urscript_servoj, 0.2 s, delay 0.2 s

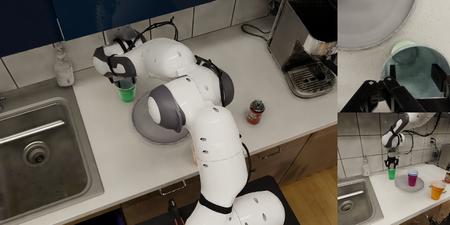R joints -1 44 10 -85 -8 128 8, 709 86 233, -2 0 -100, -1 100 0, 53. Camera -188 245 1427, 50 -19 -85, -35 -94 0
servoj([-0.0167, 0.7692, 0.1696, -1.4826, -0.1409, 2.2276, 0.1408])
rq_move(98)

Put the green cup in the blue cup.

servoj([-0.0184, 0.7696, 0.1668, -1.5092, -0.1455, 2.2712, 0.1434])
rq_move(97)
